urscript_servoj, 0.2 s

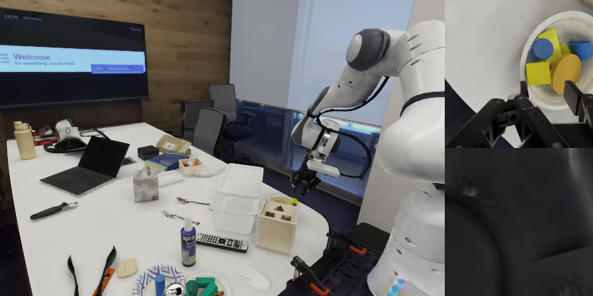R joints -47 44 7 -112 23 152 -25, 479 -341 120, 15 24 -96, 59 75 28, 45. Camera -31 578 669, 71 -62 -33, -65 -76 3
servoj([-0.8174, 0.7615, 0.1294, -1.9565, 0.4018, 2.6499, -0.4374])
rq_move(124)

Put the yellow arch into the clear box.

servoj([-0.8483, 0.7911, 0.1632, -1.9417, 0.4304, 2.6844, -0.4758])
rq_move(125)
